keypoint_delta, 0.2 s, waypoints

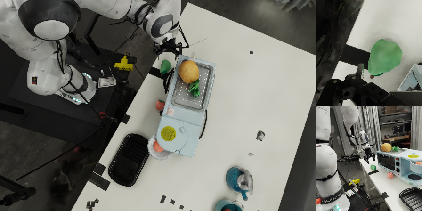R 46 865 466, 0 97 -25, 100 0 -1, 88. Camera 947, 0 97 23, 100 0 0

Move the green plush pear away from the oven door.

R498532488500501505500501503
